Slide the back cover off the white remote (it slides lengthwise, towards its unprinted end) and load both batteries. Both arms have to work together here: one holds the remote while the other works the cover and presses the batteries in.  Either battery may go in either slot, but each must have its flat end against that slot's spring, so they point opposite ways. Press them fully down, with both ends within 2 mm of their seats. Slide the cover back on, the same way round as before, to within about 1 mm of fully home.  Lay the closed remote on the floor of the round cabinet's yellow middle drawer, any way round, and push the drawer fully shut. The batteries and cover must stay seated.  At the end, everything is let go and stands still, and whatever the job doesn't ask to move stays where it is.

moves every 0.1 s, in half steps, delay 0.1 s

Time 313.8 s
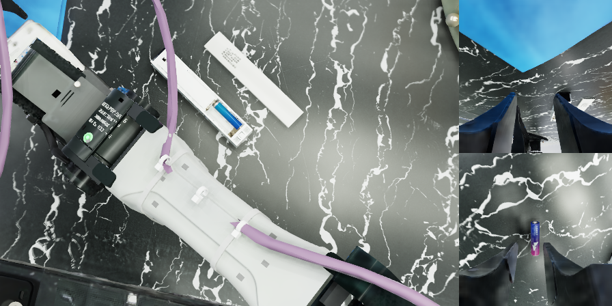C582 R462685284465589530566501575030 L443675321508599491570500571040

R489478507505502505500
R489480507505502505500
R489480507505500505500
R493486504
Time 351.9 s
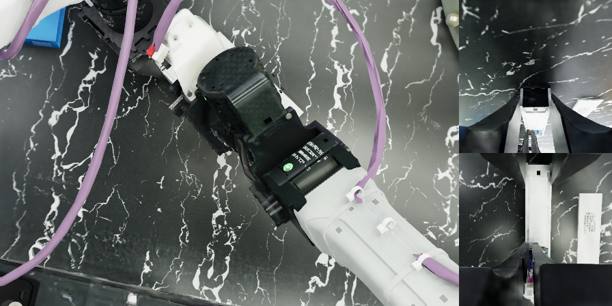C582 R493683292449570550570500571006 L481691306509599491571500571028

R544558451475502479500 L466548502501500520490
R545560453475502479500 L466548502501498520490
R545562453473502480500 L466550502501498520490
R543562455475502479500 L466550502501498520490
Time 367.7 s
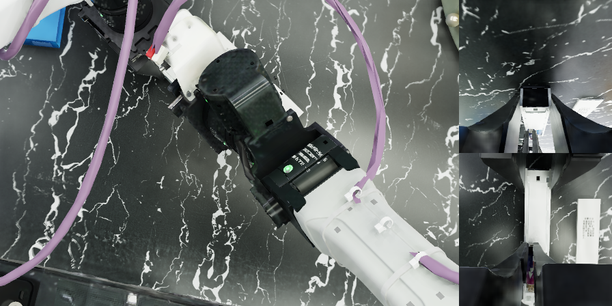C582 R492683294448568552570499572007 L481691306508599491571500571028

R498506502493502495500 L485532495498500511490
R498506502493502497500 L482532494496500511490
R502506498493502497500 L482532494496500511490
R505506493493502497500 L482532494496500511490
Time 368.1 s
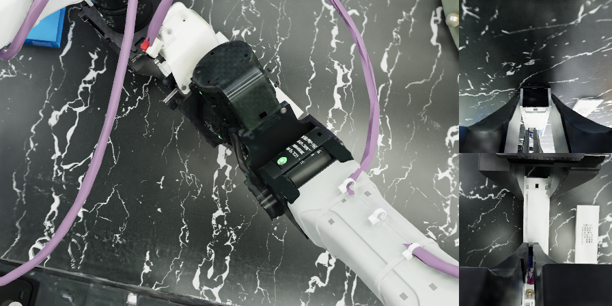C582 R491683295448568552570499572007 L481691306508599491571500571028

R505506493493502497500 L483532496498500511490
R505506493493502497500 L485532495498500511490
R505506493493502497500 L483532496498500511490
R505506493493502497500 L482532494498500511490
R505506493 L482532494498500511490
R505506493 L482532494496500511490
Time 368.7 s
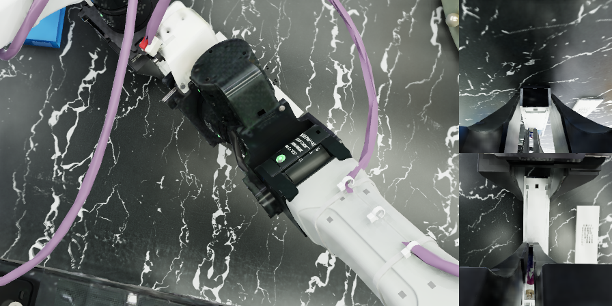C582 R491683295449569551570499572007 L481691306508599491571500571028

R505506493 L482532494496500511490
R505504493 L482532494498500511490
R503486497498500498510 L482532494498500511490
R502468498500500498510 L483532496498500511490
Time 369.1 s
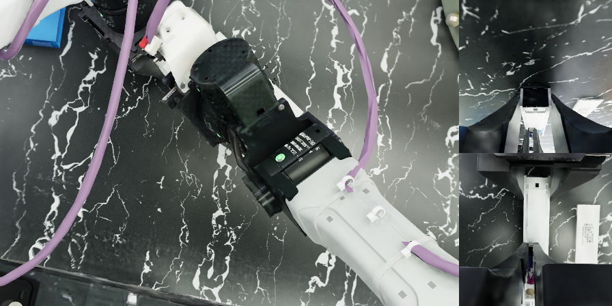C582 R491683295449569551570499571008 L481691306508599491571500571028

R500470498500500500508 L482532494496500511490
R489460507507500505500 L482532494496500511490
R485458514510500508500 L482532494498500511490
R485458516512500509500 L483532496498500511490
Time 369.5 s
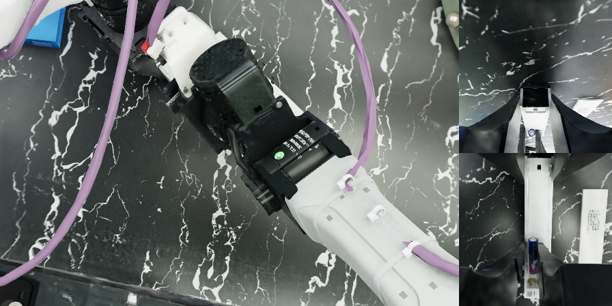C582 R493685292452575547570501571016 L481691306509599491571500571028

R488458517512500509500 L482532494498500511490
R488458517512500509500 L482532494496500511490
R488458517512500509500 L482532494496500511490
R486458518512500509500 L482532494498500511490
R486458518512500509500 L483532496498500511490
R488460517512500508500 L483532496498500511490
R488460517512500508500 L482532494496500511490
R487466515512500508500 L482532494496500511490
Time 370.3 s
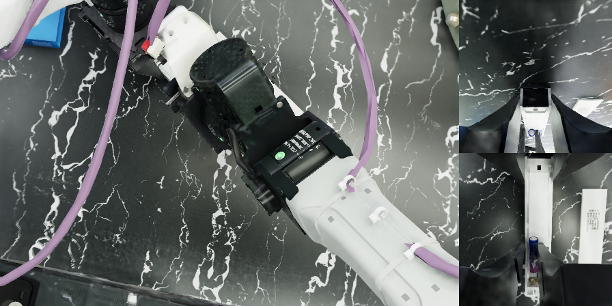C582 R493684292452574547571501571016 L481691306509599491571500571028

R489474515510500506500 L482532494498500511490
R489482515507500505500 L483532496498500511490
R491490512505500503500 L482532494498500511490
R494494510 L482532494496500511490
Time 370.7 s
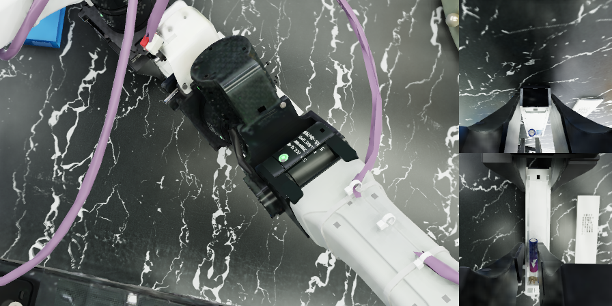C582 R492681293450572549571500571016 L481691306509599491571500571028

R497500505 L482532494496500511490
R500506500 L482532494496500511490
R502508500 L483532496498500511490
R502508498 L485532495498500511490
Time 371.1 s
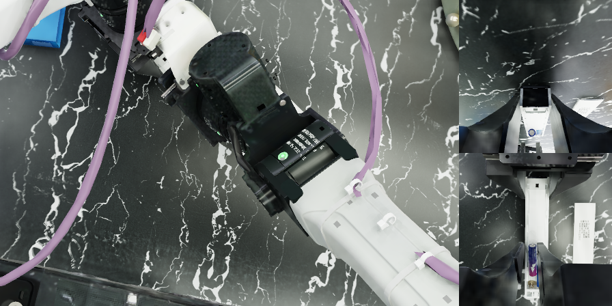C582 R491679294449570550570500571016 L481691306509599491571500571028

R502508498 L485532495498500511490
R502508498 L482532494498500511490
R502508498 L482532494498500511490
R502508498 L482532494496500511490
R502508498 L482532494496500511490
R502508498 L482532494496500511490
R502508498 L483532496498500511490
R495510505500500500491 L483532496498500511490
R489514513500500500491 L483532496498500511490
R489518513500500500494 L482532494498500511490
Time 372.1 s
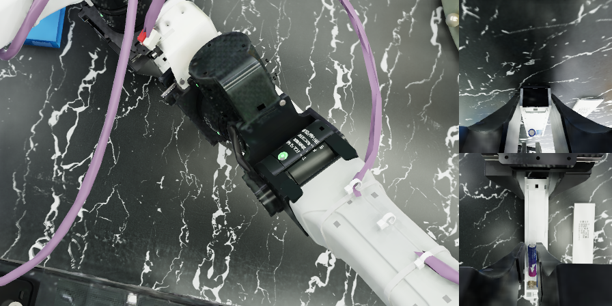C582 R491680295450570550571500571006 L481691306509599491571500571028

R490516510 L482532494496500511490
R493512506 L482532494496500511490
R497510503 L482532494496500511490
R498510500 L482532494498500511490
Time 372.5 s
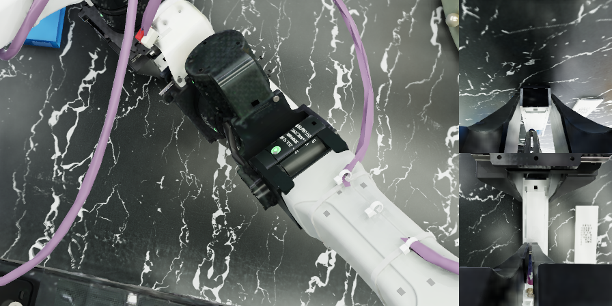C582 R490682296450571550571500571005 L481691306509599491571500571028

R503514495 L485532495498500511490
R509518488 L483532496498500511490
R514520482 L482532494496500511490
R518520480 L482532494496500511490
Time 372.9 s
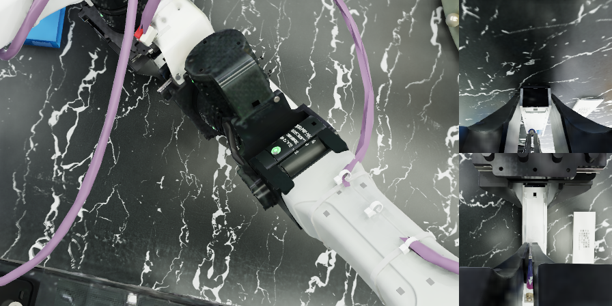C582 R490682296449569552571499571005 L481691306509599491571500571028

R518514480 L482532494498500511490
R516506482 L483532496498500511490
R515502484 L483532496498500511490
R515500484 L482532494496500511490
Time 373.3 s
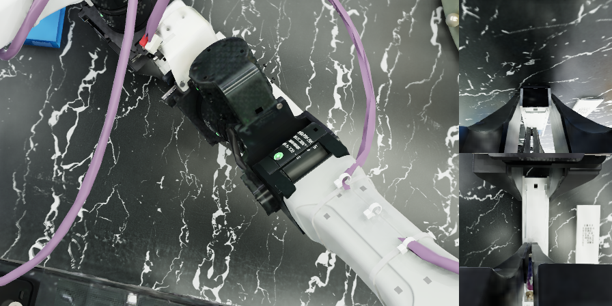C582 R491684295449569551571500571005 L481691306509599491571500571028

R515502484 L482532494496500511490
R514502482 L482532494496500511490
R515502484 L483532496498500511490
R517502484 L485532495498500511490
R515502484 L485532495498500511490
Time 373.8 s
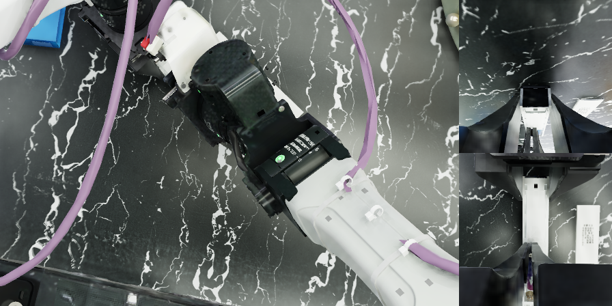C582 R491684295449568552571499571005 L481691306509599491571500571028

R511506485495500497500 L482532494498500511490
R508510488495498495500 L482532494496500511490
R506512490495500495500 L482532494496500511490
R506512492495500495500 L482532494496500511490
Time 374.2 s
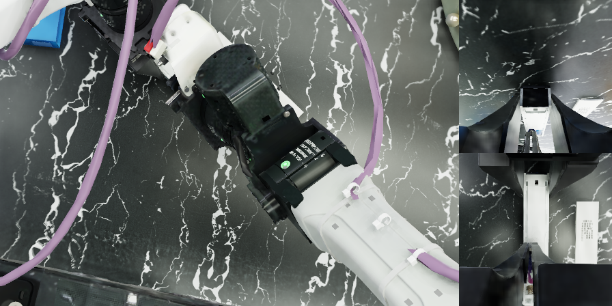C582 R492683294448568552571499571005 L481691306509599491571500571028

R506512492495500497500 L483532496498500511490
R506510492495500497500 L483532496498500511490
R506510492495500497500 L483532496498500511490
R504510491495498497500 L482532494498500511490
R505510493495500497500 L482532494496500511490
R505510493495500497500 L482532494496500511490
R505508495 L482532494498500511490
R503508495 L483532496498500511490
R503508495 L483532496498500511490
R503508495 L482532494496500511490
R503508495 L482532494496500511490
R503506497497500497513 L482532494496500511490
R502504498497500497513 L483532496498500511490
R502504500497500497510 L485532495498500511490
R491490514505500505500 L485532495498500511490
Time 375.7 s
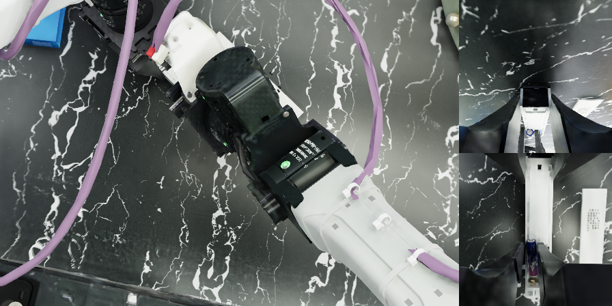C582 R493685292451572549570501571017 L481691306509599491571500571028

R489488517507500505500 L482532494498500511490
R489486517507500505500 L482532494498500511490
R489488515507500505500 L482532494496500511490
R491490514505500505500 L482532494496500511490
R491490514505500503500 L480532494496500511490
R491490512505500503500 L483532496498500511490
R491490512505500503500 L483532496498500511490
R491490512507500505500 L485532495498500511490
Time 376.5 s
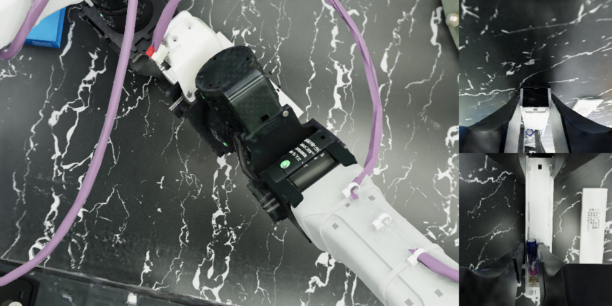C582 R493685291451572548570501571017 L481691306509599491571500571028

R491490514507500505500 L482532494498500511490
R491490512507500505500 L482532494496500511490
R491490512507500505500 L482532494496500511490
R491490512507500505500 L482532494498500511490
R492490512505500503500 L483532496498500511490
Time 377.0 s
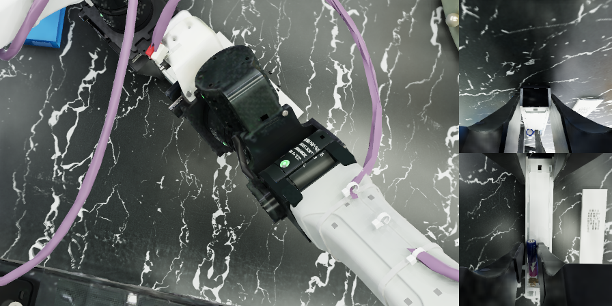C582 R493685292451572548570501571017 L481691306509599491571500571028

R494488510 L483532496498500511490
R496488509 L482532494496500511490
R495490507 L482532494496500511490
R497490505 L482532494498500511490
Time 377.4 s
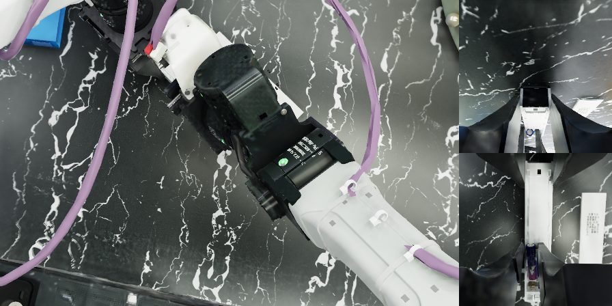C582 R492685293450571549570500571017 L481691306509599491571500571028

R497492503 L483532496498500511490
R498494502 L483532496498500511490
R500496502 L482532494498500511490
L482534494496500511490
L482532494496500511490
L482532494496500511490
R502500498502500502483 L482532494498500511490
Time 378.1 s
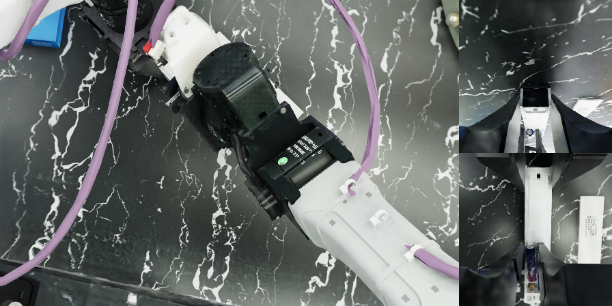C582 R492684293450571550570500571017 L481691306509599491571500571028

R502502498502500502483 L483532496498500511490
R502502498500500500489 L483532496498500511490
R505506495500500500492 L482532494496500511490
R508508490498500498492 L482532494496500511490
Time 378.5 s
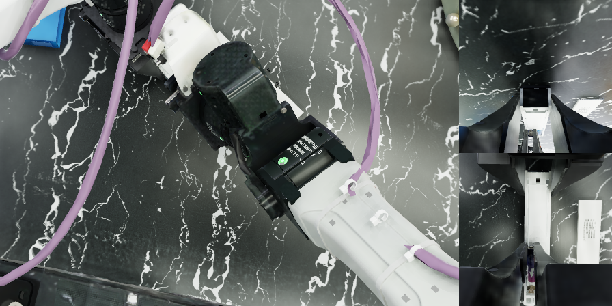C582 R491684294449570551570500571009 L481691306509599491571500571028

R510508490498500498492 L482532494496500511490
R513510485 L482532494498500511490
R515510484 L485532495498500511490
R518510480 L485532495498500511490
R520510479 L482532494496500511490
R518506480 L482532494498500511490
R516506482 L482532494498500511490
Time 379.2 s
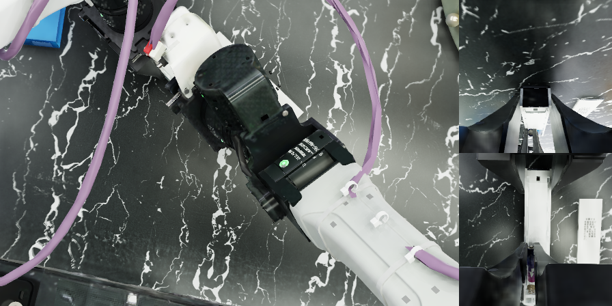C582 R492684293449569551570500571009 L481691306509599491571500571028

R516506482 L482532494498500511490
R517506484 L482532494496500511490
R515506484 L482532494496500511490
R515508484 L482532494498500511490
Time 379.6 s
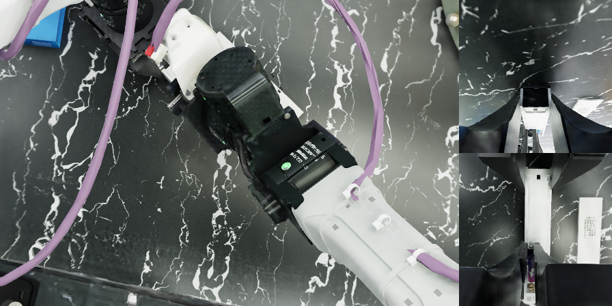C582 R492684293449569551570499571009 L481691306509599491571500571028

R510506490 L483532496498500511490
R507506494 L483532496498500511490
R505506495 L482532494496500511490
R505506495 L482532494496500511490
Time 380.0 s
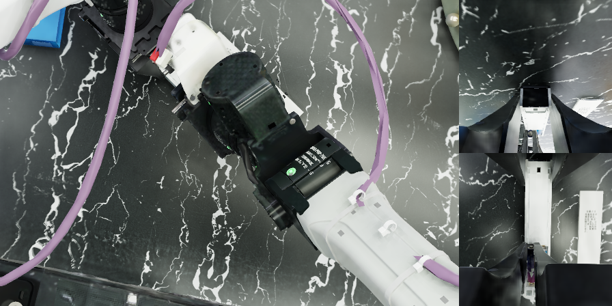C582 R493684292449569551570500571009 L481691306509599491571500571028

R505506495 L482532494498500511490
R503506495 L483532496498500511490
R503506495 L483532496498500511490
R503506497 L482532494496500511490
R503506497 L482532494496500511490
R503506497 L482532494498500511490
R503506495 L483532496498500511490
R503506495 L483532496498500511490
R503506495 L482532494496500511490
R503504495 L482532494496500511490
R503504497 L482532494498500511490
R503504495 L483532496498500511490
R503504495 L483532496498500511490
R502504498 L482532494496500511490
R502504498 L482532494496500511490
R506510492495500497492 L478540493497500515490
R511516487493500495492 L476546493498500517490
R516522482490502492492 L472548496498500517490
R521528477488502491492 L467548499500500518490
R526532471485502489492 L466548502501498520490
R530538469485502487492 L466550504501498520490
R533542464482502486492 L466550504501498520490
R536548461480502484492 L464550504501498520490
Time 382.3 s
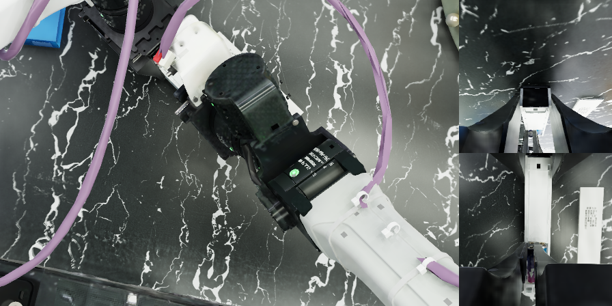C582 R494684291449570550570500571009 L482691306509599491571500571028

R536548461480502484492 L464550504501498520490
R534550461480502484492 L464550504501498520490
R534550461480502482492 L462550505501498520490
R534552461480502482492 L462550505501498520490
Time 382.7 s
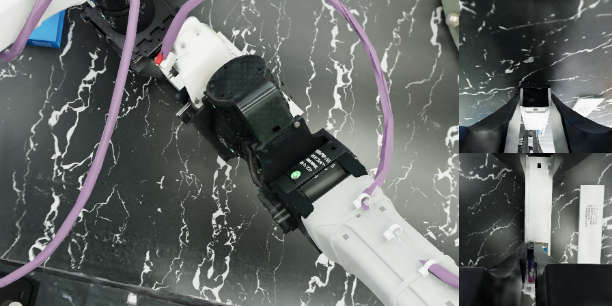C582 R495684290449570550570500571009 L482691306509599491571500570028

R538556459478502483492 L462550505501498520490
R539560456475502481492 L463550506501498520490
R543564453475502479492 L461550507501498520490
R544568451473502480492 L463548506501498520490
R546570451472502478492 L462548505501498520490
R546572449472502478492 L464546504501498520490
R546572449472502478492 L468542503500498518490
R546572449472502478492 L471538500499498515490
R546572449472502478492 L475536498499498513490
R544570449472502478492 L479532497498498511490
R544570449472502478492 L477532497499498513490
R544570451472502478492 L477532497499498513490
R544570451472502478492 L477532497499498513490
R544570451472502478492 L477532497499498513490
R544570449472502478492 L477532497499498513490
R544570451472502478492 L477532499499498513490
R544570451473502480492 L477532499499498513490
R544570451473502480492 L475534499499498513490
R542568451475502479514 L475532499499498513490
R543566453475502479508 L475532499499498513490
R533552464480502484507 L475532499499498513490
R518534481490502490500 L475532499499498513490
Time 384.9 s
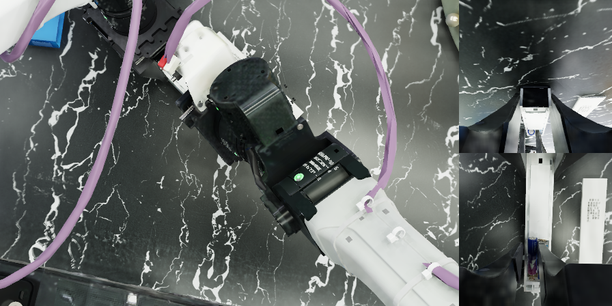C582 R496685289450571549570501571018 L482691305509599491571500570028

R507520494497500495500 L475532499499498513490
R497506505502500500500 L475532499499498513490
R492494508502500502500 L475532499499498513490
R489484513505500503500 L475532499499498513490
R484480518 L475532499499498513490
R477474524 L475532499499498513490
R477476524 L475532499499498513490
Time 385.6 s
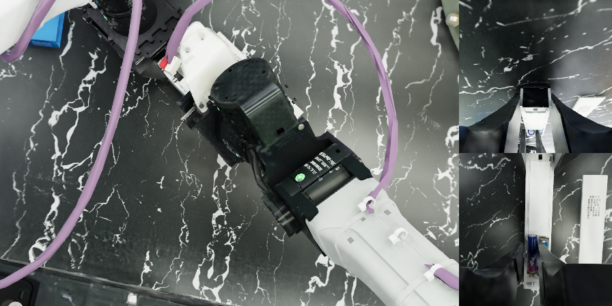C582 R496685289450572548570501571017 L482691305509599491571500570028

R475476526507500505500 L475532499499498513490
R474476529510500506500 L475532499499498513490
R472474531512500508500 L475532499499498513490
R472474531512500508500 L475532499499498513490
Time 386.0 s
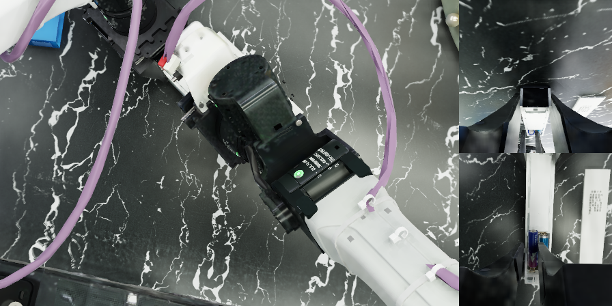C582 R497685288452574546570501571017 L482691305509599491571500570028

R470474531512500508500 L475532499499498513490
R472476531512500508500 L475532499499498513490
R479482523510500506500 L475532499499498513490
R487490515507502505500 L475532499499498513490
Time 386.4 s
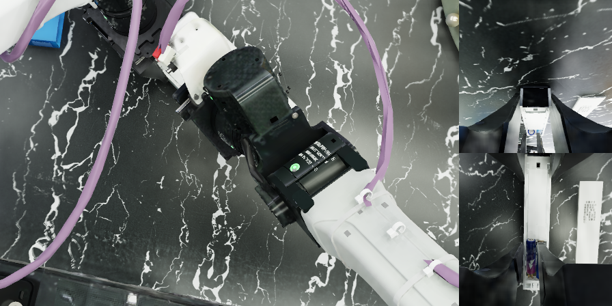C582 R495683291451573548570501571017 L482691305509599491571500570028

R492492510505500505500 L475532499499498513490
R494494508 L475532499499498513490
R495496503 L475532499499498513490
L475532499499498513490
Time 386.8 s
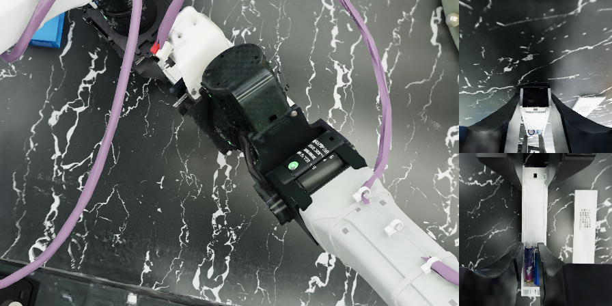C582 R494682292450570550571500571017 L482691305509599491571500570028

L475532499499498513490
R499502496 L475532499499498513490
R501504496 L475532499499498513490
R501502496 L475532499499498513490
R501504496 L475532499499498513490
R502504498 L475532499499498513490
R502502498 L475532499499498513490
R502504498 L475532499499498513490
R502502498 L475532499499498513490
L475532499499498513490
L475532499499498513490
L475532499499498513490
R503506493 L475532499499498513490
R506510490 L475532499499498513490
R507514486498502498500 L475532499499498513490
R507514486 L475532499499498513490
R507518486 L475532499499498513490
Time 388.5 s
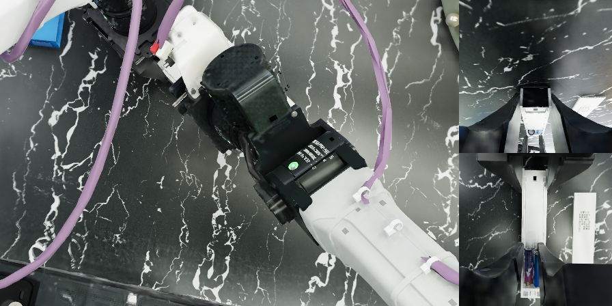C582 R494682292450570551571500571017 L482691305509599491571500570028

R504520489 L475532499499498513490
R502518491 L475532499499498513490
R501512494 L475532499499498513490
R499510494 L475532499499498513490
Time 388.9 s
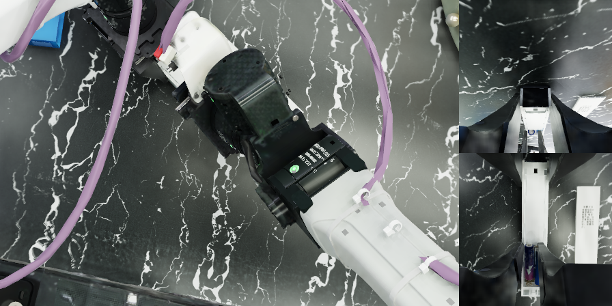C582 R495684292450571550571500571017 L482691305509599491571500570028

R501508494 L475532499499498513490
R501508494 L475532499499498513490
R501510494 L475532499499498513490
R501508494 L475532499499498513490
